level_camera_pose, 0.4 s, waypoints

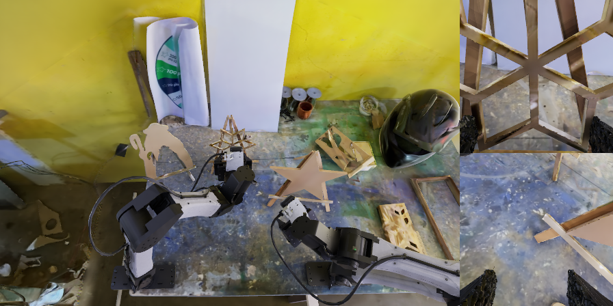R 161 815 255, -38 66 64, 78 -14 61, 53. L 0 837 478, -1 30 95, 100 2 1, 80. Camera 955, -1 86 51, 100 1 0
R540704314462566564578486561053 L500709369499530595600502501080

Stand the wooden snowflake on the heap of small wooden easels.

R540704314462566564578486561054 L500713370500531595600501499067
